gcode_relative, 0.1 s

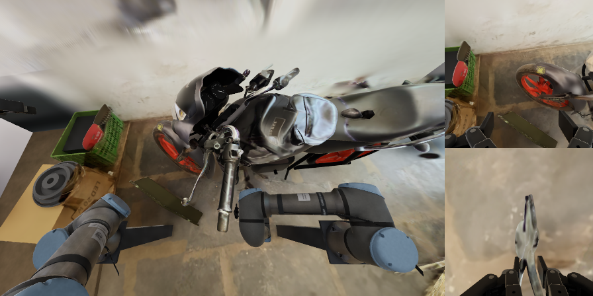R 119 -182 167, -9 -2 -100, 99 -6 -8, 28. L 374 588 1234, 50 2 -86, 2 -100 -1, 87. Camera 80 -19 1567, 44 2 -90, 0 -100 -2

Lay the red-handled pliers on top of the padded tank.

T1 G91 G1 X3.8 Y-6.4 Z35.0 A-0.1 B1.2 C-3.7 S0.0
T2 G91 G1 X0.0 Y0.0 Z0.0 A0.0 B0.0 C0.0 S87.6
